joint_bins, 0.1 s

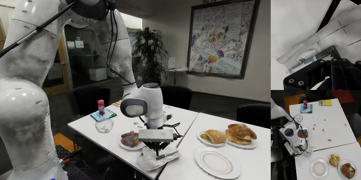R joints -10 24 -14 -146 35 174 -79, 391 -238 49, 7 -9 -99, -36 93 -11, 0. Camera -99 -463 534, 78 55 -29, 57 -82 -3

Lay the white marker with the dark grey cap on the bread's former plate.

120 127 135 125 125 132 116 0
